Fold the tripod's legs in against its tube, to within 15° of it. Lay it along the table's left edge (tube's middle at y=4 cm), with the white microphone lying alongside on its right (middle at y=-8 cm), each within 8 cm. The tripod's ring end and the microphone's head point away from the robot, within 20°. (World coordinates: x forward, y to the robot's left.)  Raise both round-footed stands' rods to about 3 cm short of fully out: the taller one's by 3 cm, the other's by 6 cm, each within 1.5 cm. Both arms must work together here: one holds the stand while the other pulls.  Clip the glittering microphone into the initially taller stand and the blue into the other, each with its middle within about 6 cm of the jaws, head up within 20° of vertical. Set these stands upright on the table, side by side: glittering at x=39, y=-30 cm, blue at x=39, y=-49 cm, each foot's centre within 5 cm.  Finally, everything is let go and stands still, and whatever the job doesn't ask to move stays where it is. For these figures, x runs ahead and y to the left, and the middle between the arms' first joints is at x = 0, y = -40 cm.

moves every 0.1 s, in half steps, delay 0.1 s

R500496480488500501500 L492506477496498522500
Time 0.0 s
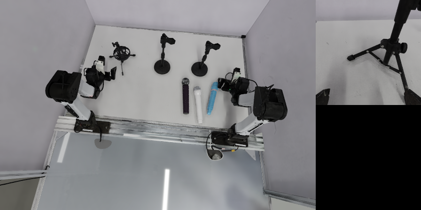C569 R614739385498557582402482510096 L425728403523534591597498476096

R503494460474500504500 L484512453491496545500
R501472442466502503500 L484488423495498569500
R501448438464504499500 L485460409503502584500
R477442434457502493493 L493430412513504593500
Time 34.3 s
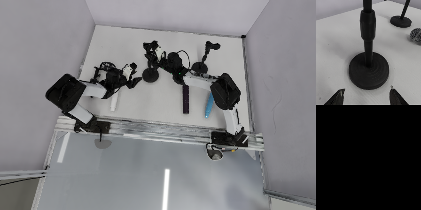C569 R486693400422509562437499422024 L475723384571539559564498424060

R502506494506498504490 L496488498508500495500
R504506496506498504490 L496490498508500495500
R504506494 L496490498506500496500
R502506494 L496490500506500496500
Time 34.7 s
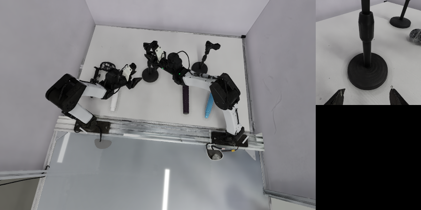C569 R486693400422508562438499422024 L475722384571538559564499423060

R502504494 L498490502
R500504496 L500492502
R500504498
hold
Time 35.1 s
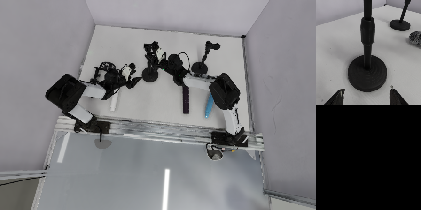C569 R486693400422505562438500421024 L474721384572535560564500423060

hold
hold
hold
L515484517511498489500
L533466536524496478500
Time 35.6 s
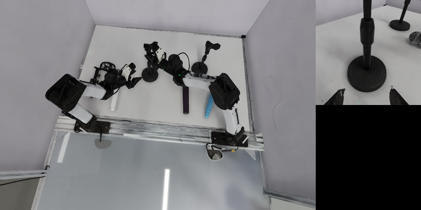C569 R486693399421505562438501421024 L474721384572535560564500423060

L558496554524496474500
L577528566520496474500
L586536570513498481490
L583532562507498489490
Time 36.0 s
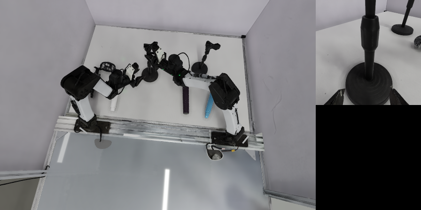C569 R486693399421505562438501421024 L481727391574528561564501423059

L566502551505498490488
L553494540503496492494
L532502522500496494500
L519510511
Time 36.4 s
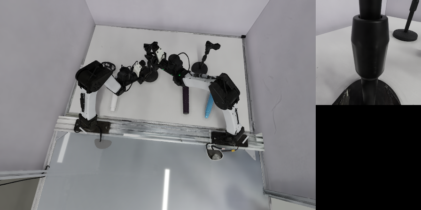C569 R486693399421505562438501421024 L490729398576522562563501422046

L512512505
L510508505
L510508505
L512508505
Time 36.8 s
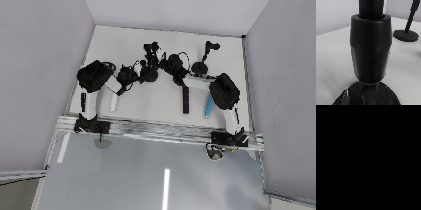C569 R486693399421505562438501421024 L491729399575522562563501422046

L510506503
L506504502
hold
hold
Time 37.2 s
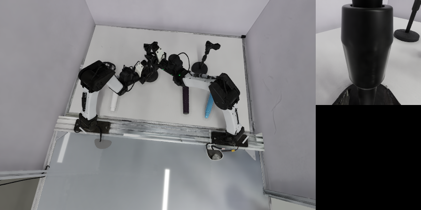C569 R486693399421505562438501421024 L492730399575523562564499423046

L500498502500500500460
L500498500502500500460
L500498500500500502471
L498498502500500500484
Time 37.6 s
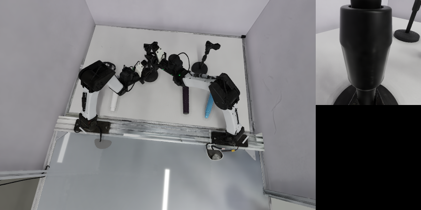C569 R486693399421505562438501421024 L493730399575522562564499423017

L498498502500500500484
L498498502500500500484
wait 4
R500492500 L496516494494500504490
R500484500 L491534489489500509490
R500478500 L487554483483500513490
R500472500 L482572479477500518490
R500470500 L478590474472500522490
R500466500 L473608468466500527490
R500462500 L471620464462500531490
R500460500 L469630460460500533490
R500458500 L469628460460500531490
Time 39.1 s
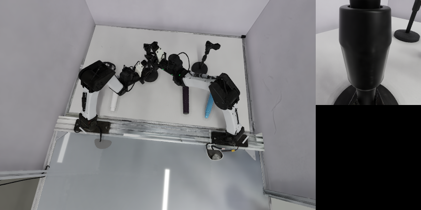C569 R486693400421506561438501421024 L492730399575522563564500423017

R502454500 L469628460460500531490
R502452500 L469628460460500531490
R502448500 L469628460460500531490
R502444498 L469628460460500531490
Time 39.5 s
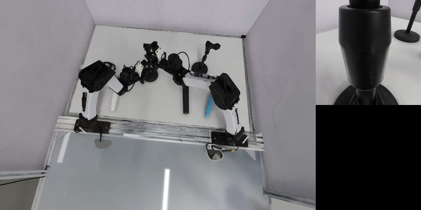C569 R486693400421507561438500421024 L492730399575522563564499423017

R502442498 L469628460460500533490
R502432498 L469628460460500533490
R502422498 L469628460460500533490
R502414498 L467628460460500533490
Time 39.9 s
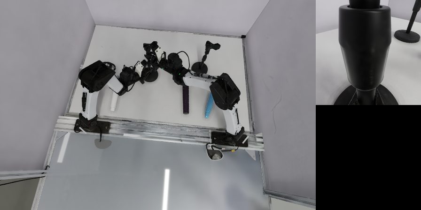C569 R486693400422509561438500421024 L492730399575522563565499424017

R504404498504500506490 L467628460460500533490
R504396498507500508490 L467628460462500533490
R504386498509500509490 L467630460462500533490
R504376496511500511490 L467630460462502533490
